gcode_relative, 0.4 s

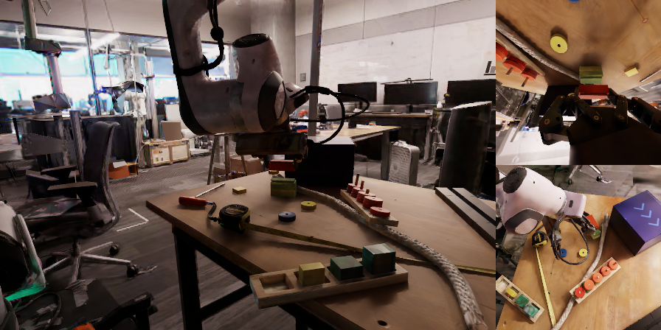R 629 225 86, 52 32 -79, -52 85 0, 64. Camera 64 -311 258, 63 75 -22, 76 -65 -3

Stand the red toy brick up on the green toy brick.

G91 G1 X0.1 Y1.7 Z-10.3 A0.7 B-1.0 C1.5 S23.1
